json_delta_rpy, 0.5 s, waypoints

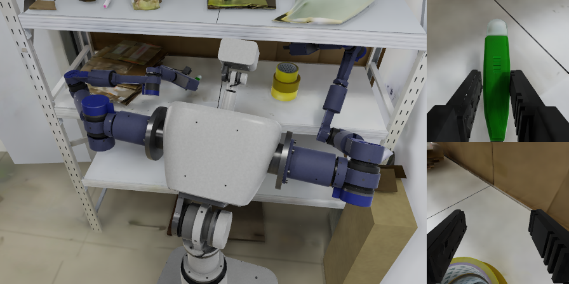R 846 -105 215, 48 77 -42, 85 -53 -1, 43. L 628 271 94, 76 -21 -62, -31 -95 -6, 19. Base. Camera -604 -210 981, 70 21 -69, 30 -96 0

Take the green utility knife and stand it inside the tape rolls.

{"right": {"position": {"x": -0.1, "y": -0.2, "z": 0.1}, "grip": 0.54}, "left": {"position": {"x": 31.1, "y": -135.1, "z": 117.6}, "rotation": {"roll": 13.3, "pitch": -26.8, "yaw": -19.3}, "grip": 0.00}}
